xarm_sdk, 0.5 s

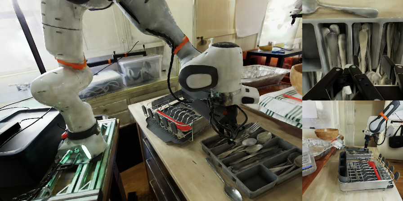R 566 -145 110, 13 3 -99, -21 98 0, 39. Camera 283 -563 507, 4 90 -43, 99 -10 -11
arm.set_servo_cartesian([565.7, -145.3, 110.3, -179.9, 7.8, -167.6])
arm.set_gripper_position(397)

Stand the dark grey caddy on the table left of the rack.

arm.set_servo_cartesian([585.0, -10.3, 177.5, -181.1, 4.6, -192.7])
arm.set_gripper_position(850)
